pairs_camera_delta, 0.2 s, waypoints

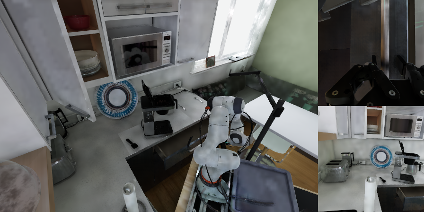R 454 322 1398, -76 13 63, -29 -94 -16, 42. Camera 1208, 0 -80 -60

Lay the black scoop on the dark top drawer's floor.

position x=+2 y=+0 z=-4 rotation rx=-0.2 ry=-0.2 rz=+0.0 grip=-1
